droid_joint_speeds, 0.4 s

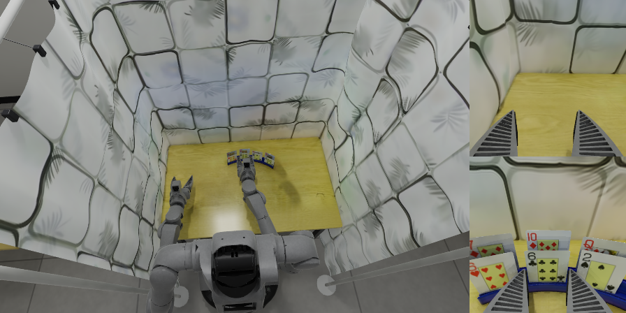R joints -77 3 -19 -106 6 -40 -23, 623 -85 48, 86 0 -50, 0 -100 0, 61. L joints 104 16 -6 -140 -24 45 12, 494 273 101, 86 0 -50, 1 -100 1, 89. Camera -147 -12 1447, 49 -1 -87, -6 -100 -3

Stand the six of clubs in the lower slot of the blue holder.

[-0.04, -0.02, -0.02, -0.07, -0.01, -0.04, 0.00, 0.49, 0.00, 0.00, 0.00, 0.00, 0.00, 0.00, 0.00, 0.25]
